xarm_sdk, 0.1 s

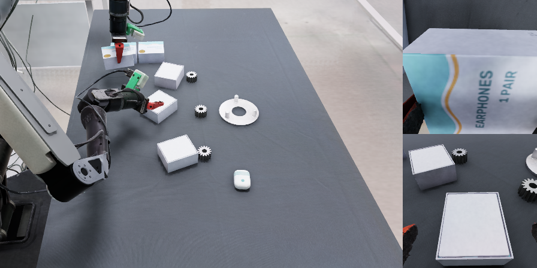R 350 -18 85, 65 61 -44, 69 -73 0, 99. L 248 212 110, -13 -11 -99, 14 -99 9, 88. Camera 369 -921 820, 12 70 -71, 99 -14 4
right.set_servo_cartesian([350.4, -17.8, 84.8, -179.9, -63.7, 43.2])
right.set_gripper_position(844)
left.set_servo_cartesian([247.8, 211.8, 109.5, 174.5, 8.1, 7.5])
left.set_gripper_position(752)

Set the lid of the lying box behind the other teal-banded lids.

right.set_servo_cartesian([351.6, -15.7, 82.9, -179.3, -63.8, 42.7])
right.set_gripper_position(850)
left.set_servo_cartesian([205.8, 277.4, 107.4, 177.2, 8.8, 5.4])
left.set_gripper_position(697)
